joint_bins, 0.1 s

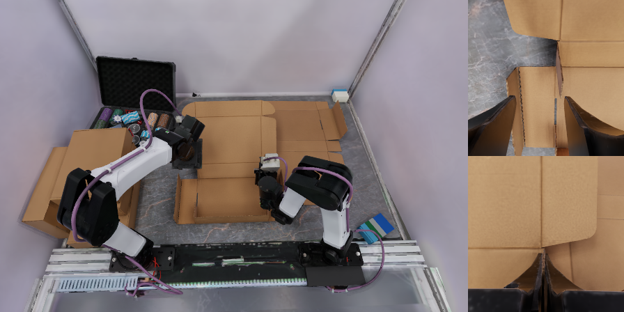R joints 51 114 23 80 51 7, 325 -107 50, 99 -1 -13, -1 -100 3, 1. L joints -31 87 64 -44 -15 -27, 291 164 114, 46 2 -89, 0 -100 -3, 49. Camera -160 26 866, 54 -2 -84, -3 -100 1

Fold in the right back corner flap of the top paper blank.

128 128 128 128 128 128 0 130 141 140 120 134 128 150
